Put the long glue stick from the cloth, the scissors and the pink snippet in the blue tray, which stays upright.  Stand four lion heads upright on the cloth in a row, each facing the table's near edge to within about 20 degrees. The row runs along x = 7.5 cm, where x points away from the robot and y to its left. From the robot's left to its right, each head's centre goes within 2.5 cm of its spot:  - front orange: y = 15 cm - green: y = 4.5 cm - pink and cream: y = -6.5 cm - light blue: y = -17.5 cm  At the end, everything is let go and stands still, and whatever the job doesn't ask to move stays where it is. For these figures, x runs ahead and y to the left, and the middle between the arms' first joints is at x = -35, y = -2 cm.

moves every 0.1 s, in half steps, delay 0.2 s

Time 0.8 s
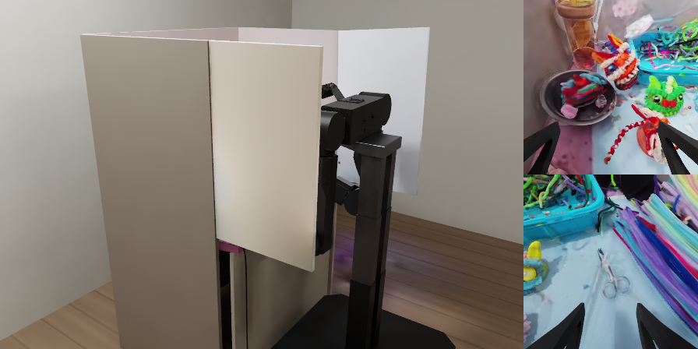C520 R515679729460566564586503551044e600680673 L455669664426539555560499580099e541679585

R489518478494512492500
R484520467491510491500e473496500 Le498500501
R473514463489500498500e478498514 Le500500500
R486496498e497504544 Le500500500
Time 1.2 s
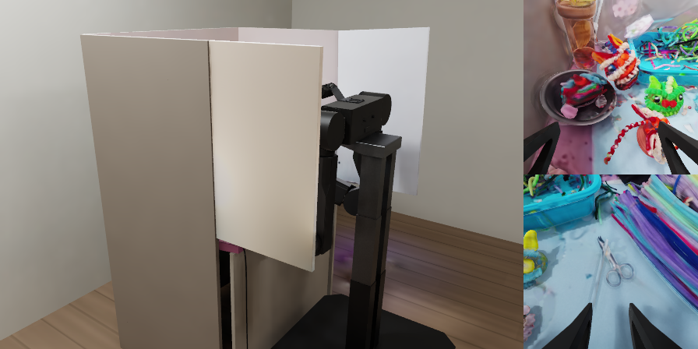C520 R515682724466570563589502546035e598680674 L455669664426539555560499580099e541679585

R491520477493512490500
R486522468490510490500e468494501 Le500500500
R471528464485514496500e457492499
R486508501499510498500e475498530 Le500500500
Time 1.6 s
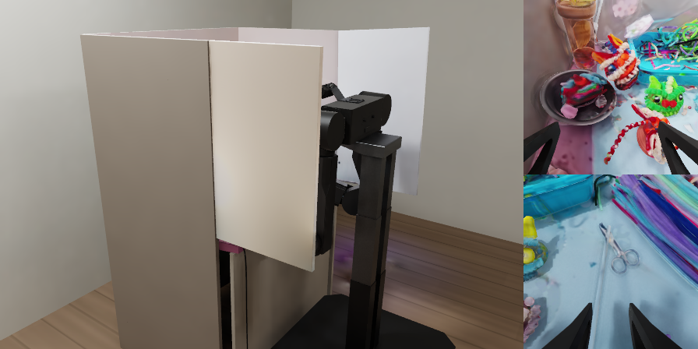C520 R513685720472575560591501541035e594680676 L455669664426539555560499580099e541679585

R489522505498514494500
R494516502499510496500
R493510500
R493496500
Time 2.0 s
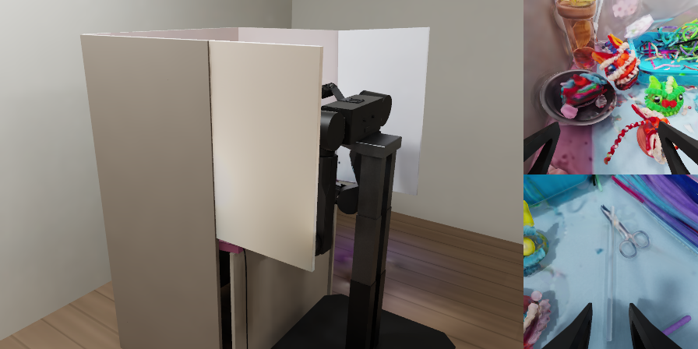C520 R512689720479576561594499533035e589679676 L455669664426539555560499580099e541679585

R495494504
R495496504
R495496504
R496496501
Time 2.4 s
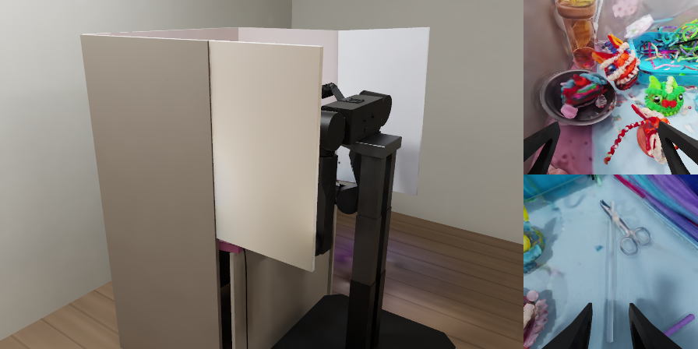C520 R512689720480576561594499533035e589679676 L455669664426539555560499580099e541679585

hold
hold
hold
hold
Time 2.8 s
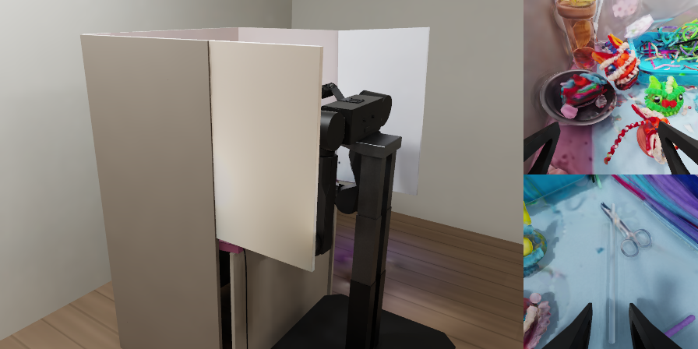C520 R512688720480576561595499532035e588679676 L455669664426539555560499580099e541679585

R499516506500500500495
R499528508500502500495
R502528506499500498493
R505524506e508504549
R505524511e510504557
R502520516505496496500
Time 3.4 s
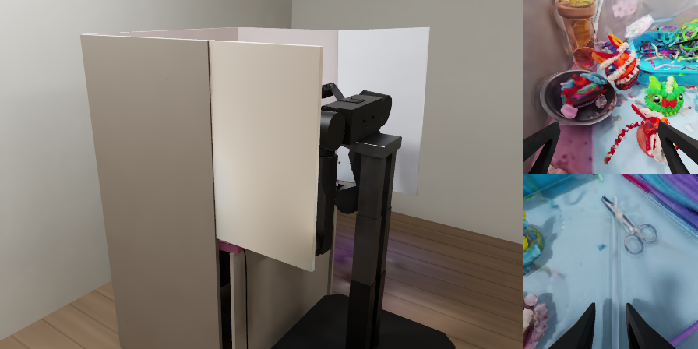C520 R511692720480577560595502530028e588679678 L455669664426539555560499580099e541679585

R500516503
R498514494
R498512497e501500532
R499512496e502500536
